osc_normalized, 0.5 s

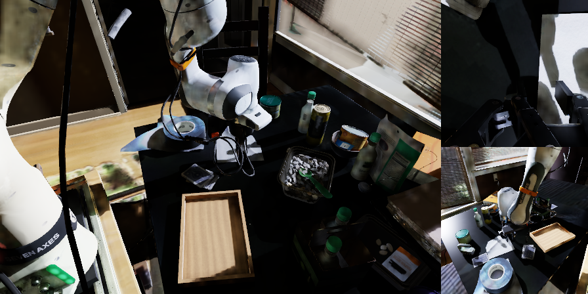R 537 127 16, -1 0 -100, 48 88 0, 40. Camera 161 -406 623, 37 66 -65, 86 -51 -3

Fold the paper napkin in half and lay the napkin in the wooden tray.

[0.000, 0.000, 0.000, 0.001, 0.000, 0.004, 0.18]
